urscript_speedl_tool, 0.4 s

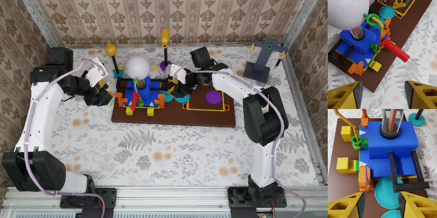R 7 828 576, -75 64 16, 14 -8 99, 35. L -212 707 477, 59 75 32, 52 -4 -86, 44. Camera 959, -2 87 50, 100 3 0

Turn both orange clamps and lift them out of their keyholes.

speedl(in_tool([-0.004, -0.003, -0.004, -0.02, 0.00, 0.00]), a=5) # right
rq_move(156) # right
speedl(in_tool([-0.045, -0.103, 0.009, -0.36, 0.10, 0.53]), a=5) # left
rq_move(136) # left
